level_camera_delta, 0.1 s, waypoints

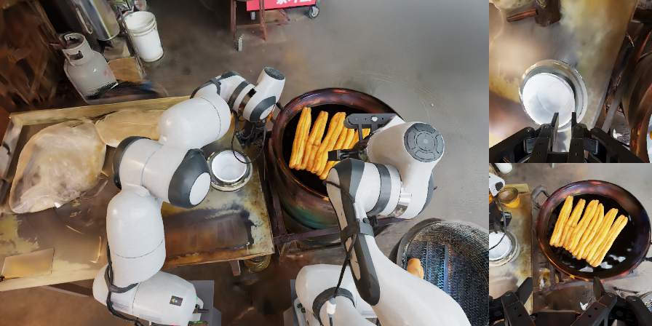R 287 714 445, -2 88 48, 100 2 0, 90. L -17 945 652, -27 96 -9, 88 28 38, 22. Camera 1162, -2 86 52, 100 2 0

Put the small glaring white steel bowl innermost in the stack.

L515443459496498498540
